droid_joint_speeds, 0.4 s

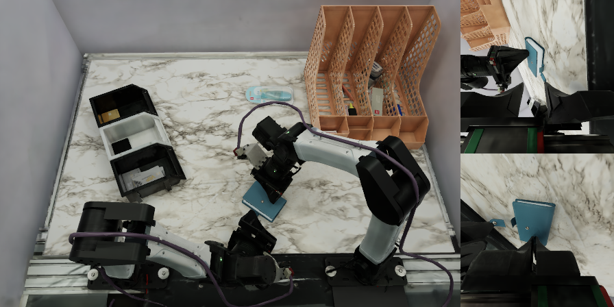R joints 41 103 65 -47 -18 -14, 199 -76 37, -13 30 -94, 79 -55 -29, 3. L joints -96 95 35 8 -49 46, 119 -11 60, 72 -48 -51, -42 28 -86, 49. Camera -170 43 955, 49 0 -87, -1 -100 0

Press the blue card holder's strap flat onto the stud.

[0.00, 0.00, 0.00, 0.00, 0.00, 0.00, 0.96, 0.03, 0.02, -0.09, 0.15, 0.02, 0.05, 0.44]
